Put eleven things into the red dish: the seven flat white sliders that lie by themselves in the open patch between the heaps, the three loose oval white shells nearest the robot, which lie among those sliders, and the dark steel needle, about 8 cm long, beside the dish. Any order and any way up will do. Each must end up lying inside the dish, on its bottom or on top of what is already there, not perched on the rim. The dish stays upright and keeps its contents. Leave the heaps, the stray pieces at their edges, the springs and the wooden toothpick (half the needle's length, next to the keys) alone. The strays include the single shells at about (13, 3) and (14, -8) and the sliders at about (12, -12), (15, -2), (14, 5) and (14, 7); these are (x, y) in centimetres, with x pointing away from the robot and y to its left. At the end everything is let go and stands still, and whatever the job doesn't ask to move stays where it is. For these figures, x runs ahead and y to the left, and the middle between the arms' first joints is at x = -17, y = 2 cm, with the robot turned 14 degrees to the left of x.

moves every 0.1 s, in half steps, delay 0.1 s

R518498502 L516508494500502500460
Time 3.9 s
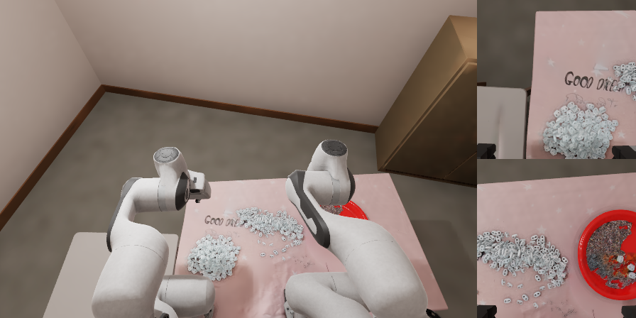C556 R563721361499600502600501498079e564638244 L447725356501600498600499502070e449639242

R537496505500496500500 L529514488500506500460
R576494508504490500500 L562530473500518500466
R611492509506482499500 L591546461500530500488
R647490504508472498500 L619566448501544498508
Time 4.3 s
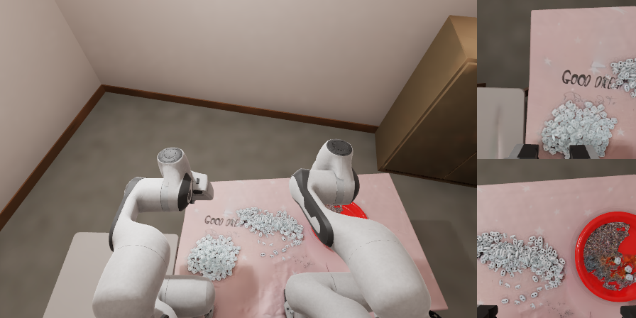C556 R569720362498600504600502501078e564638244 L453727355500600497600500495028e447639242

R666488497511466498500 L634576439504556498500
R673488485513462499500 L637584431504562498500
R673488475513462499500 L635586430504566498500
R668488460513460499500 L631592432504566498500
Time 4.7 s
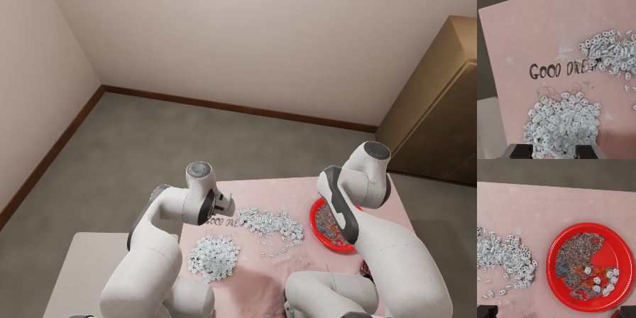C556 R598718359495599510598503521078e566639242 L476739345499600499593500463028e443638244

R663488450513460499500 L628598437501566498500
R657488437512460500500 L625608442498566499500
R652486426512460500500 L624616447496568500500
R643484411512460500500 L621626449494568498500
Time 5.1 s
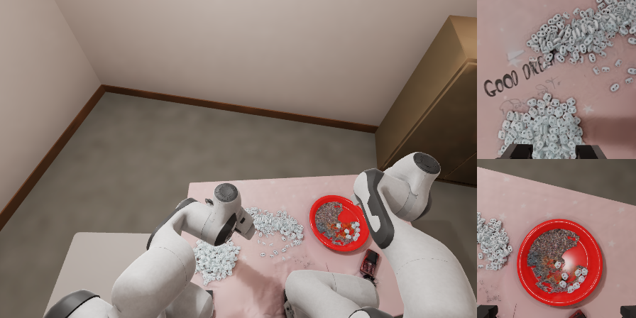C556 R623716351491598517592501539078e569640240 L495752337500600503575502433028e444635254

R636484399509460501500 L620634451493566500500
R627482387509460504500 L611644453493566500500
R618480379509460504500 L609650456492566502500
R608480369510458506500 L594646465492564502500
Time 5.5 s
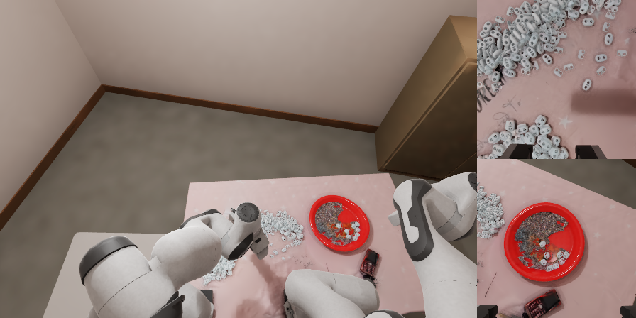C556 R641715337486597520584501554078e572642236 L508767330500600504552503415028e454633273

R600480362510458506500 L584642473492558502500
R584480369510460506500 L563618483491542499500
R571482379508462505500 L546596491491530499500
R548484407507470504500 L527564498494518498500
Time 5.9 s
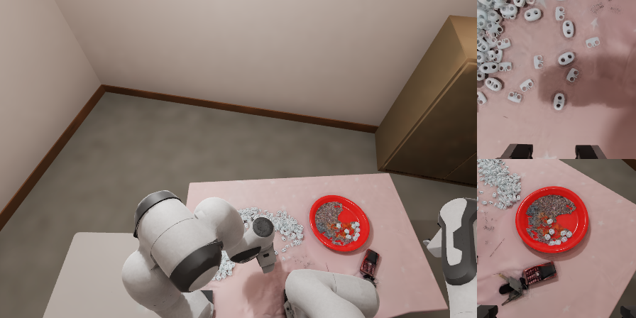C556 R657713315478595522572500569078e574646231 L518785326501600500526500404028e469637296

R532488432505476503500 L516534501497510501500
R515492465502482501500 L510514499
R504496486500488500500 L506504499
R498498496500490500500
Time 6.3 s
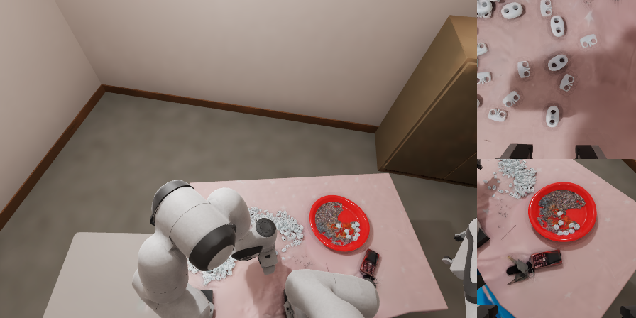C556 R661712308476594523568500573078e574647229 L520788326501600499523499403028e473640303

R496498500497492501500
R498498496497492501500
R499498494498494499500
R500498496
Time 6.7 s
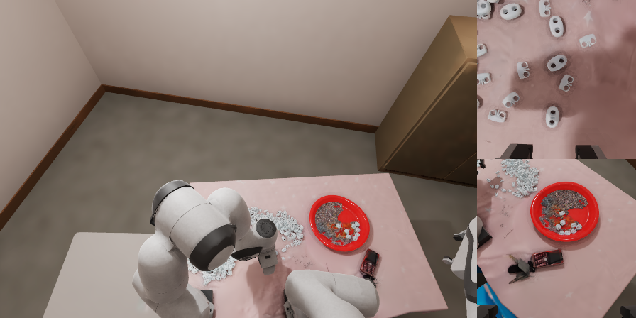C556 R661712308476595520566501575078e575648229 L520788326500600500523500403028e473640303

hold
hold
hold
hold
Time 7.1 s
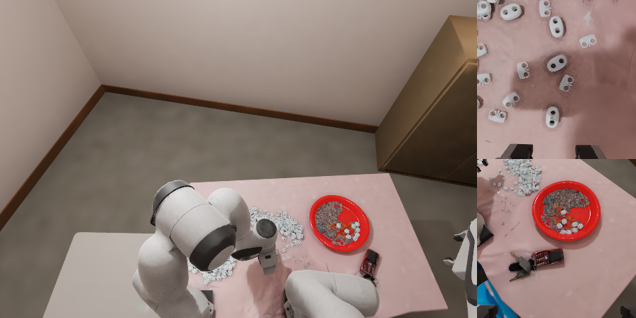C556 R660712308476595521565500576078e576649228 L520788326500600500523500403028e473640303

hold
hold
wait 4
L507524504500506500500
L512542508500512500500
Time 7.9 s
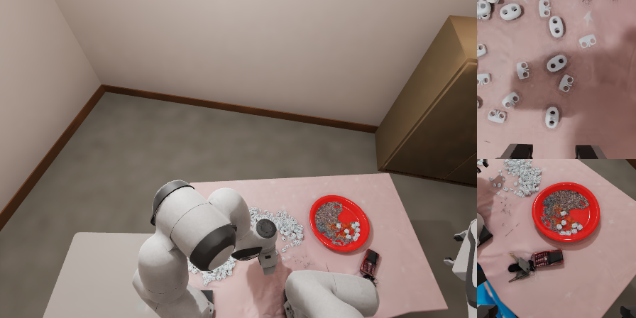C556 R660711308476595521565500576078e576649227 L520789326501600500521500402028e475641304

L516556508500514500500
L519560507497514501500
L518554505497510501500
L514542504499506502500
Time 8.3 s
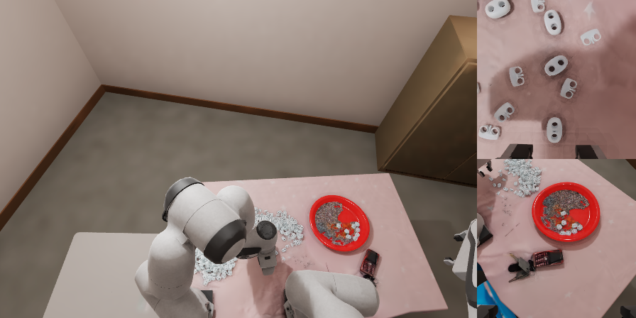C556 R660711308476595521565500576078e576649227 L521796327500600500516500401028e480645308

L509530504
L507518504
L506508502
L506502502
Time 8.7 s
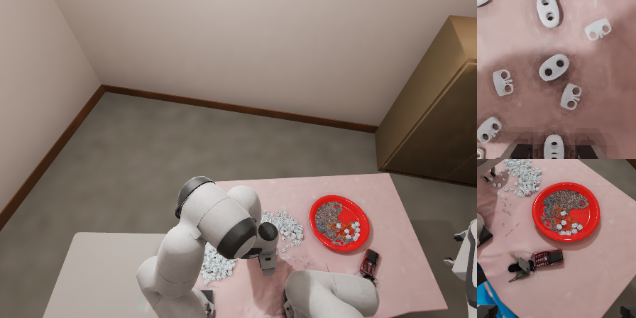C556 R660711308476595521565500576078e576649227 L522801327500600499514499401028e485649310

L503500502
L503500502
L503502502
L504502500
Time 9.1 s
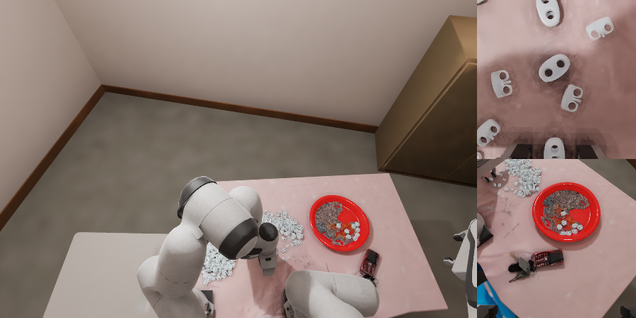C556 R660712308476595521565500576078e576649227 L522801327500600500514500401028e486649310

L504504500
L504504500
L504504500
L504504500
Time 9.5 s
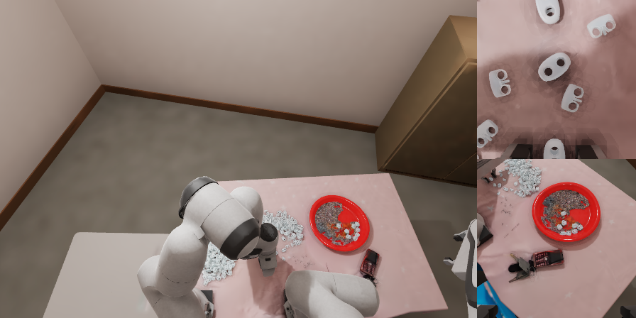C556 R660712308476595521565500576078e576649227 L522802327500600500514500401028e487650311

L503504502
L502506501
L502508501
L499510502
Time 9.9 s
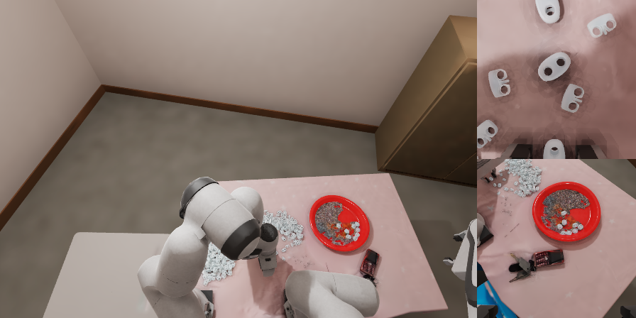C556 R660712308475595521565500576078e576649228 L522802327500600500514500401028e487650310

L497512501
L497512501
L497512501
L497512501
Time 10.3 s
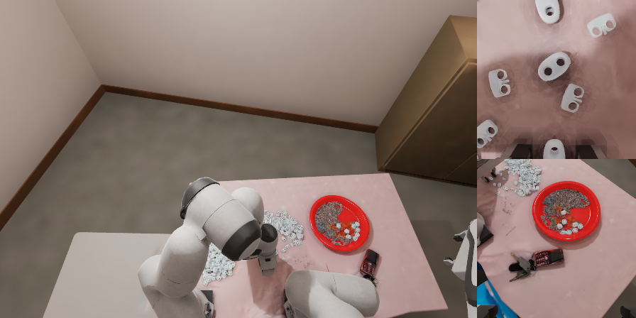C556 R660712308476595521566500575078e575649228 L522802327500600500514500401028e487650310

L497512501
L497512501
L497512501
L497512501
L497512501
L497512501
L497512501
L497512501
L497512501
L497512501
L499504502
L500498500
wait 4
L499498502498500499495
L499498502498500499495
L499498502498500499494
L500498500498500499494
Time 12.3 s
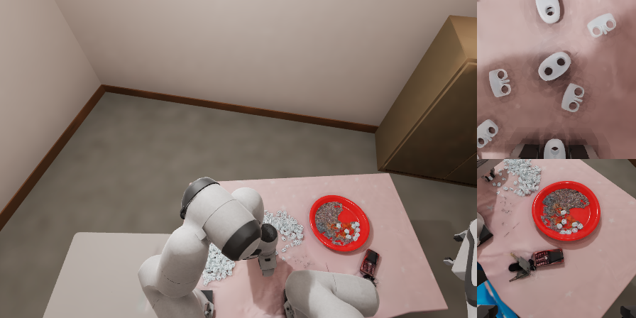C556 R660712308476595521566500575078e575649228 L522802328500600500514500401018e487650310

L500498500498500499494
L501498498498500499495
L501498498500502500495
L501498498500502500495
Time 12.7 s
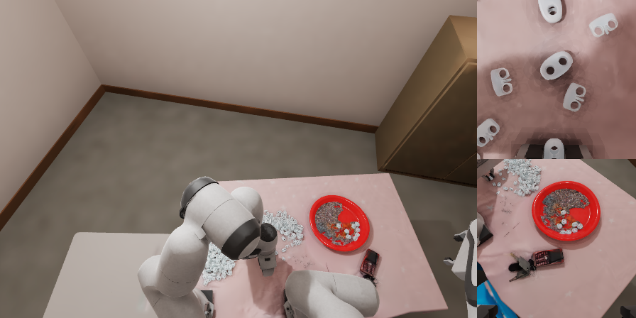C556 R660712308476595521566500575078e575649228 L521802328501600500515500401013e487650311

L501498498500502500507
hold
hold
hold
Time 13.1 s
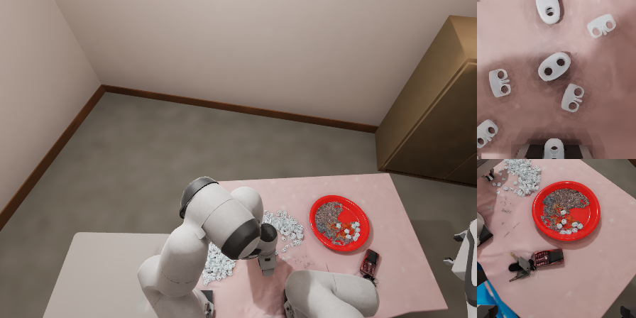C556 R660712308476595521566500575078e575649228 L522802327501600500514500401013e487650311

hold
L499486502
L499474502
L506442502
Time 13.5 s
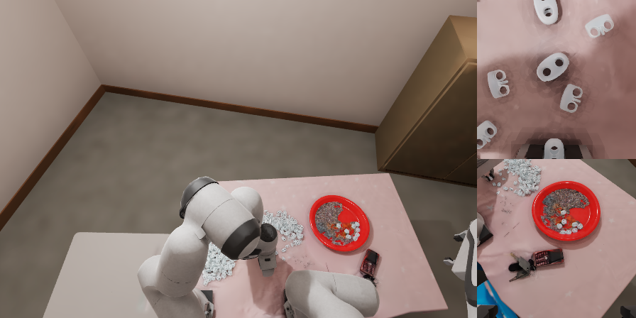C556 R660712308476595521566500575079e575649228 L522801327501600499513499401013e484649310

L513410501
L560398503
L600398503
L639426506
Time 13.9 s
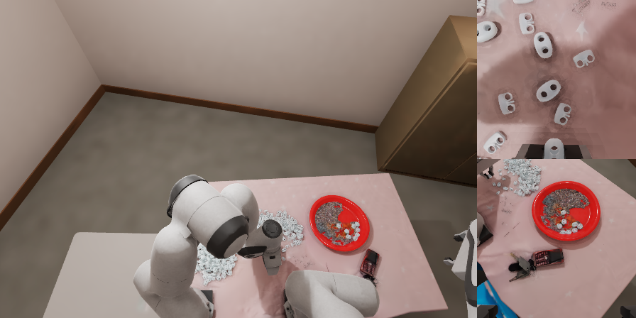C556 R660712308476595521566500575079e575649228 L532790328502600499513499401013e480645308

L665456509
L677486523
L684506535496494502500
L683520551495492504500
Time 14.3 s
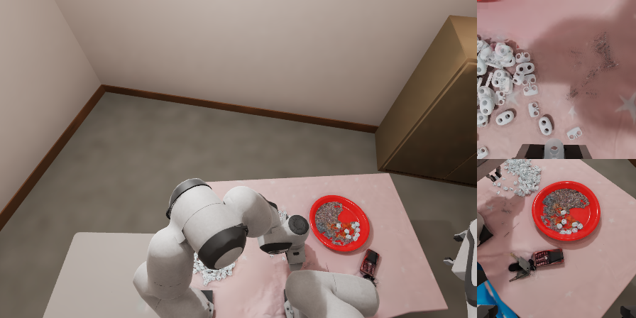C556 R660712308476595521566500575079e575649228 L557783332502600503511502401013e483647308

L682528564493492503500
L676528582493492503500
L671526593493492503500
L653532598495494504500
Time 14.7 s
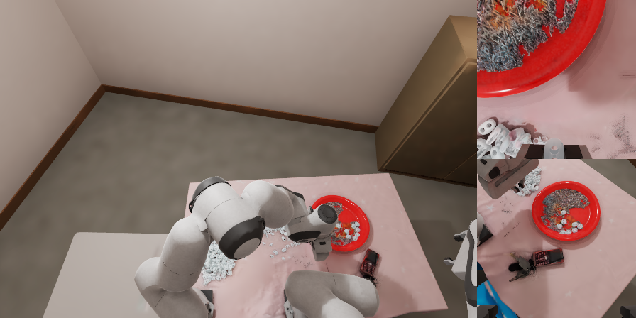C556 R660712308476595521566500575079e575649228 L578784342502600502513501401013e492657314

L639538598496496502500
L603554573
L572566546
L543562518
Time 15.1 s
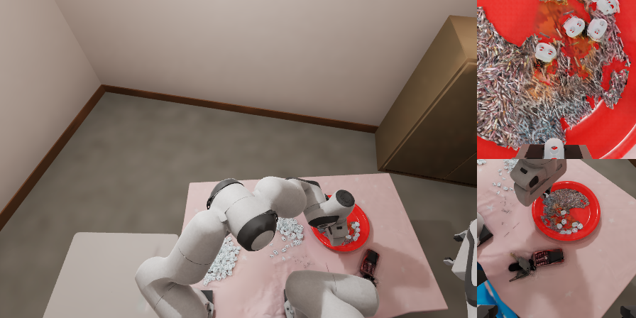C556 R660712308476595521566500576079e575649228 L594789355502600501514501401013e500670321

L525548502
L517528496
L512514496
L511502498
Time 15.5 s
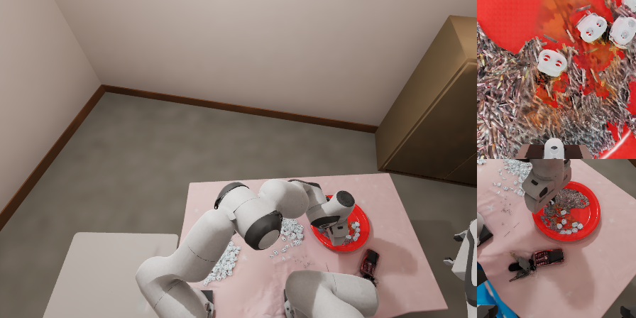C556 R660712308476595521565500576079e575649228 L596796356501600499515499401013e504677323

L509498497
L509498497501502503514
L508500495501502503514
L508500495501500503510
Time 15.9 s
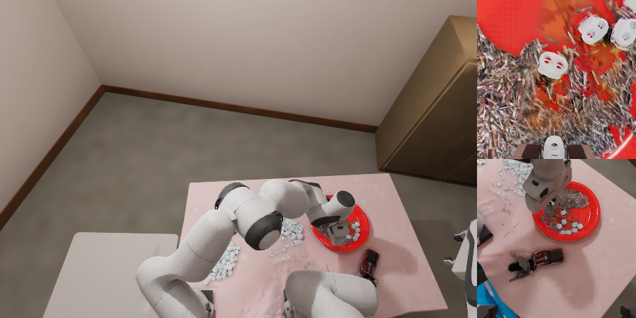C556 R660712308476595521565500576079e575649228 L596796356502600500514499401027e504678323

L508500495
L506500494
L506500494
L502500497
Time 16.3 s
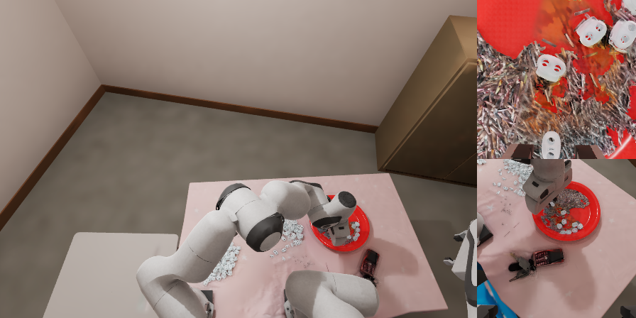C556 R660712308476595521565500576079e575649228 L597796355500600500514500401027e505678322

hold
hold
hold
hold
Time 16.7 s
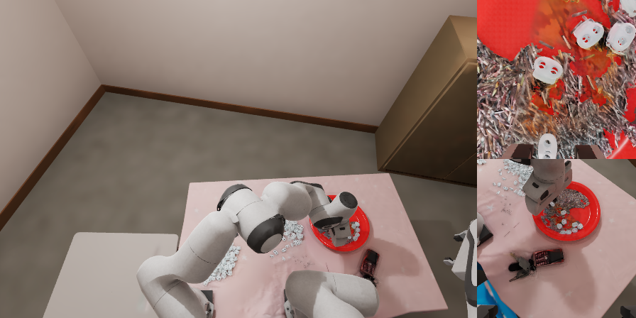C556 R660712308476595521565500576079e575649228 L597796356500600500515500401027e505678322

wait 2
L500482500
L498462499
L468444484500494500500
L435428468500490500500
L385436445499484502500
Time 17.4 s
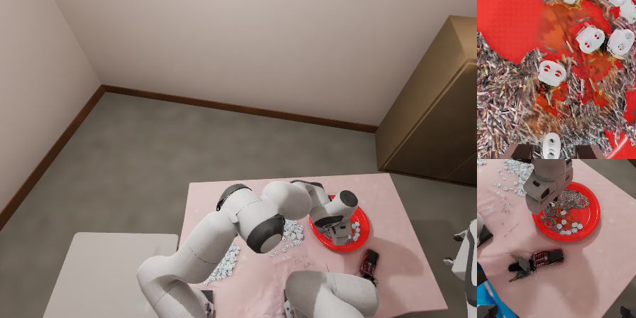C556 R660712308476595521566500576079e575649228 L596793356501600500516500401027e503674321

L343450426500478500500
L317464411500476500500
L302476404501474498500
L299480402501474498500
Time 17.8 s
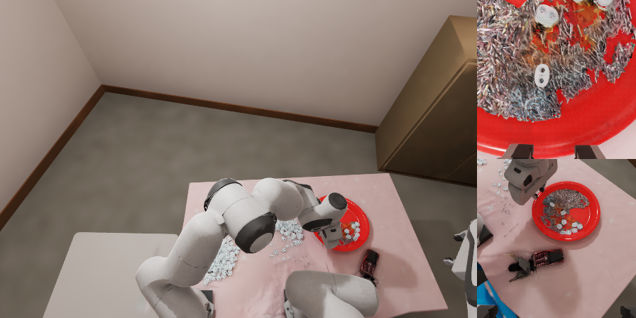C556 R660712308476595521566500576079e575649228 L578789348500600499525499403027e496662317

L301480403503472499500
L319488412503474499500
L337496421503476499500
L382510443504480498500
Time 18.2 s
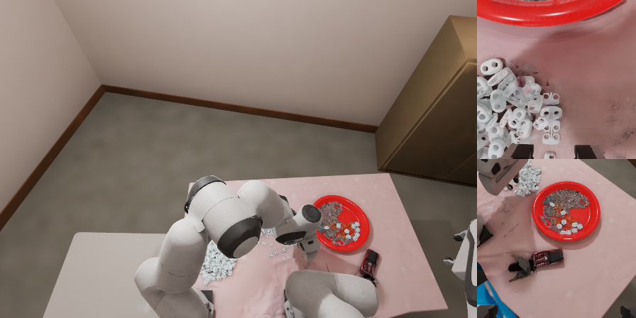C556 R660712308476595521566500576079e575649228 L551790335499600498537499407027e487651311

L421522461504484498500
L456518476504490498500
L478508483504494498500
L491502485
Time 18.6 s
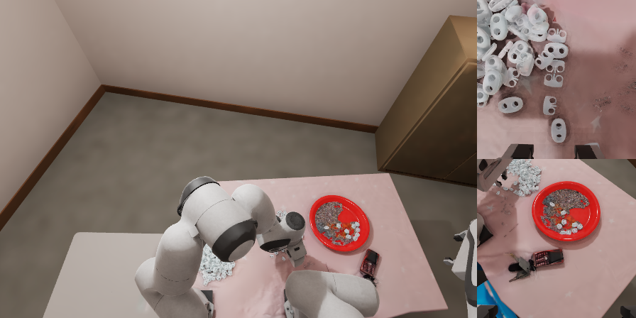C556 R660712308476595521566500576079e575649228 L544793333499600498541499409027e485648309

L494500487
L493500488
L491500487
L490500489
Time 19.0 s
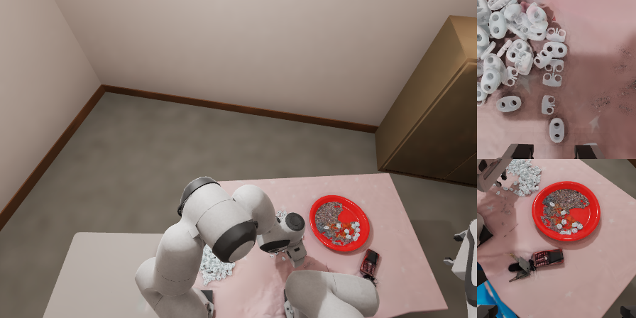C556 R660712308476595521566500576079e575649228 L545793332500600499542499409027e485648309

L491500492
L493498496
L497496501
L499494502
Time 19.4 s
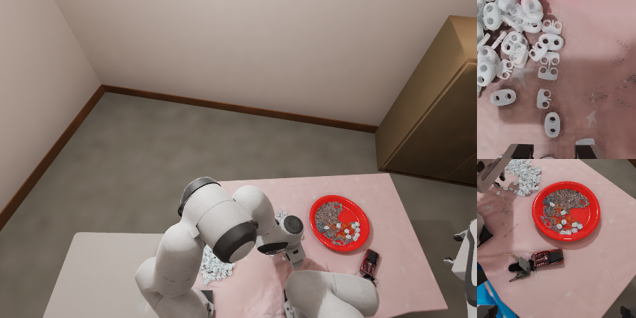C556 R660712308476595521566500576079e575649228 L543793331500600499542499409027e485648309

L501494503
L501494503
L499494502
L499496502
hold
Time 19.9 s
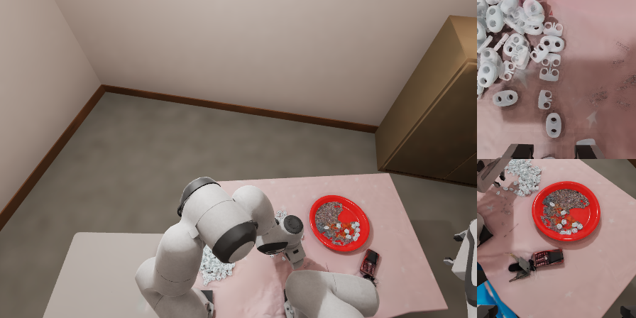C556 R660712308476595521566500576079e575649228 L544793331501600500542500409027e485648309

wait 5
L505514503
L508524505
L513534506500498500500
L518540505
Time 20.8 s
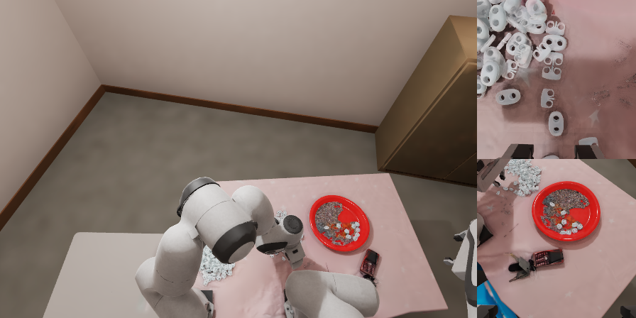C556 R660712308476595521566500576079e575649228 L543793332500600501542501409027e485648309

L523542505
L523544505
L522544507
L520544506
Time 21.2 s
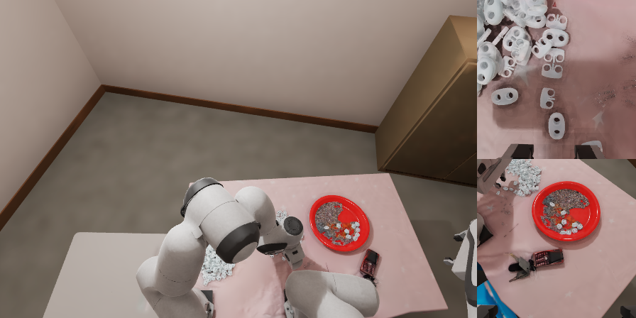C556 R660712308476595521566500576079e575649228 L543796331499600501543501410027e488650310

L520538506
L518534505
L517532506
L517528506
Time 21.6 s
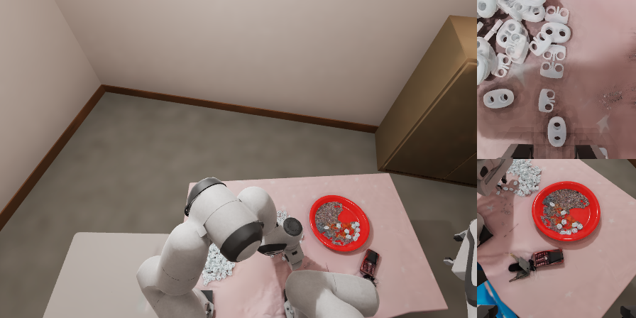C556 R660712308476595521566500576079e575649228 L543798331499600500543501410027e489651310

L517526506
L518524505
L520522506
L517520504
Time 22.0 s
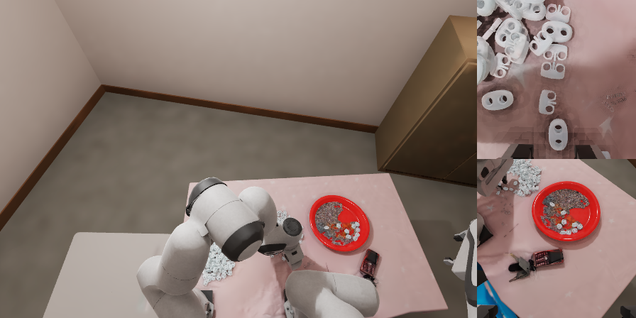C556 R660712308476595521566500576079e575649228 L544800332500600500543500410027e490653311

L512516503
L506510502
hold
hold
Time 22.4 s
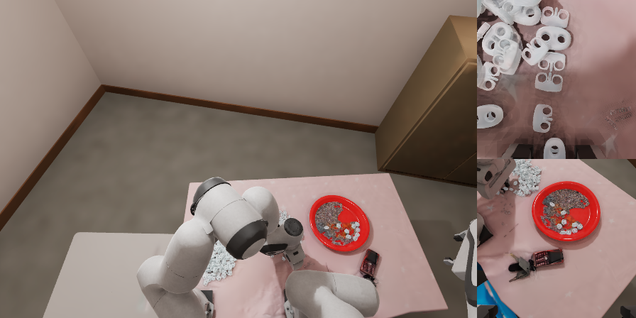C556 R660712308476595521566500576079e575649228 L545802332500600500543500410027e492655313

hold
L500498500500498500495
L500498500500498500495
L501498498500500500494
L500498496500500500494
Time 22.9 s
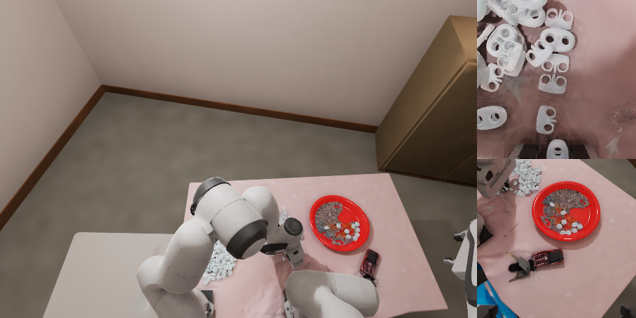C556 R660712308476595521566500576079e575649228 L545802333501600500544500410017e492655313

L500496496500500500495
L500496496500500500495
L499496497500500500495
L499496497500500500495
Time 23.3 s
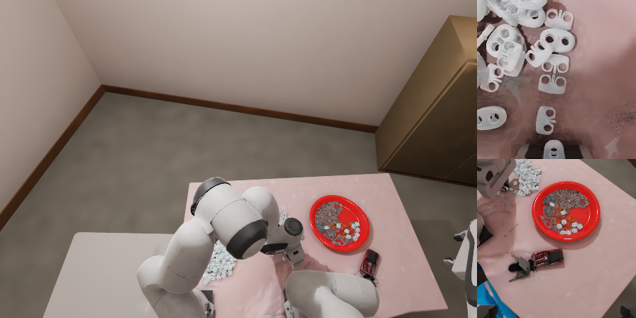C556 R660712308476595521566500576079e575649228 L545802332501600500543500410013e492655313

L499496497500500500495
L497496501500500500495
L496496502500500500507
L496496502
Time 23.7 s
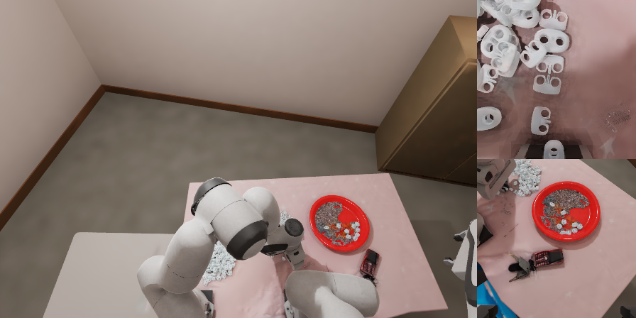C556 R660712308476595521566500576079e575649228 L546802332501600500543500410013e492655312

L496496502
L496496502
L496496502
L496486502500496500500
L496476502
L502446501500484500500
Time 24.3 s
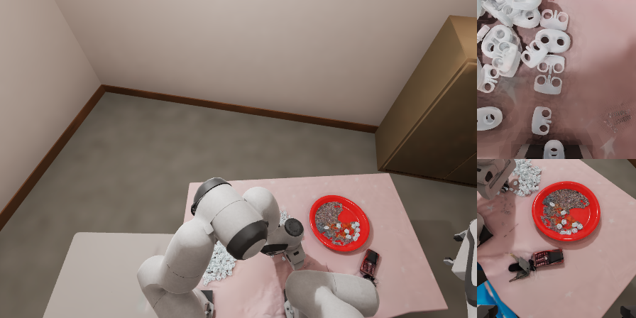C556 R660712308476595521566500576079e575649228 L546801333501600501544500410013e491653312

L507420497499474502500
L546406494499460502500
L583402494498450503500
L620428501499446502500
